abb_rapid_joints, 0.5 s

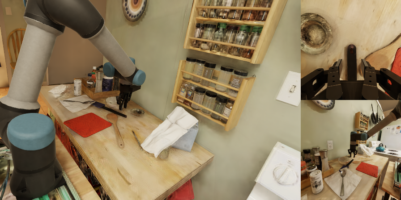R joints -170 -70 109 -128 -90 82, 516 232 69, 0 1 -100, -95 -32 0, 38. Camera -90 -532 534, 69 62 -38, 71 -68 17
MoveAbsJ [-169.6,-70.5,108.9,-128.5,-89.9,81.8], vmax, fine, tool0;
g_MoveTo 37.7;

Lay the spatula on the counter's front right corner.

MoveAbsJ [-169.8,-66.2,111.4,-135.2,-89.9,81.6], vmax, fine, tool0;
